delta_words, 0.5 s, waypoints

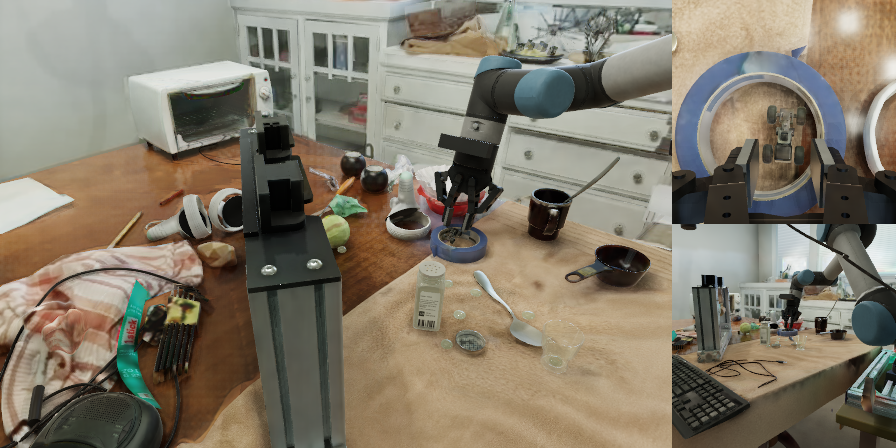R 231 448 774, -21 94 -27, -79 0 62, 30. Camera 498, -1 51 86, 100 2 0

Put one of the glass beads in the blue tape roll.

R left 28 up 27 near 80 tipaway 8 cw 7 tipright 8 close 2
